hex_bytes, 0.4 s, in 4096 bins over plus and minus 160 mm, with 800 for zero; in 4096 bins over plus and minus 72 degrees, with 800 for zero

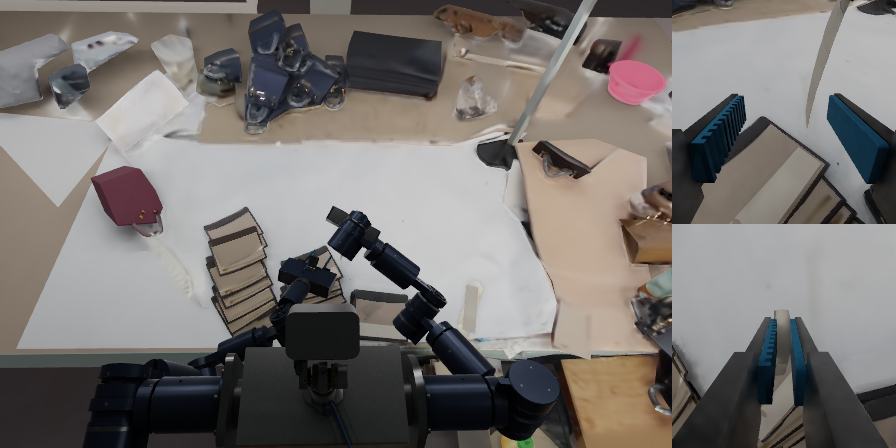R 65 1124 719, -4 88 48, 88 26 -39, 8. L -22 1168 637, 33 44 83, 93 -2 -36, 51. Camera 1350, 2 84 55, 100 -2 0

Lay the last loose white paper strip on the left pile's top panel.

8047FD7FC800800800FFF8C39EC98B7CE89C838820
